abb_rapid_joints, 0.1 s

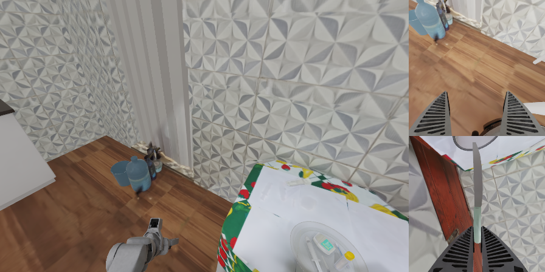R joints -128 -2 17 -120 -134 -50 5, 164 -585 252, 75 -66 3, 63 73 27, 15. L joints 67 0 0 -102 0 54 -1, 442 218 -152, 51 -2 -86, -1 -100 2, 119. Base. Camera 47 23 692, 84 1 -54, 0 -100 0
T_ROB_R: MoveAbsJ [-128.2,-2.0,17.0,-120.4,-133.7,-50.2,5.3], vmax, fine, tool0;
T_ROB_R: g_MoveTo 15.3;
T_ROB_L: MoveAbsJ [67.0,-0.1,0.4,-102.0,-0.5,54.5,-0.6], vmax, fine, tool0;
T_ROB_L: g_MoveTo 119.0;
Set_base [0.0,0.0,0.0];

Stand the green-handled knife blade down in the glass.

T_ROB_R: MoveAbsJ [-126.8,-1.7,16.3,-118.5,-134.3,-50.7,4.8], vmax, fine, tool0;
T_ROB_R: g_MoveTo 8.2;
Set_base [-0.1,0.0,0.0];
